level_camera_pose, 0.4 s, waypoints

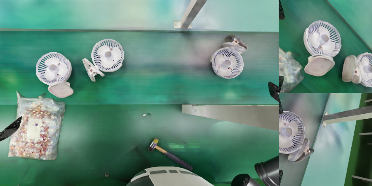R 525 552 102, -34 57 75, 91 0 41, 92. L -438 582 -10, 26 79 56, 69 25 -67, 92. Camera 782, 3 100 7, 100 -3 0
R631638275466557575591500541092 L391646248526579556569525433092

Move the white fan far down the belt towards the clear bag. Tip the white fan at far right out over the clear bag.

L402649264522562576583529452092
